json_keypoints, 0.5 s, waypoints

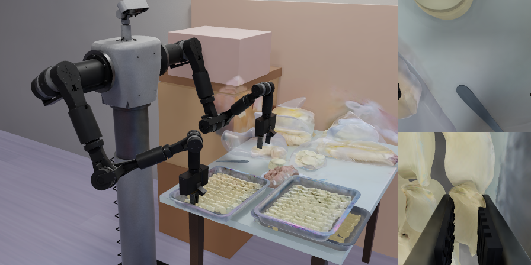R 437 -131 38, 0 0 -100, -6 -100 0, 12. L 473 420 122, -3 -1 -100, -3 -100 1, 80. Camera 1325 -1425 912, -52 78 -34, 83 56 0
{"right": {"points": [436.9, -131.0, 158.4, 437.4, -115.3, 38.4, 435.6, -147.3, 38.5]}, "left": {"points": [477.6, 421.2, 242.2, 472.1, 370.0, 122.8, 474.7, 470.0, 121.7]}}

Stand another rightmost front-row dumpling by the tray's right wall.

{"right": {"points": [438.1, -132.8, 154.4, 438.4, -118.5, 34.4, 436.8, -147.4, 34.5]}, "left": {"points": [477.7, 421.3, 242.0, 472.2, 370.1, 122.6, 474.7, 470.1, 121.5]}}
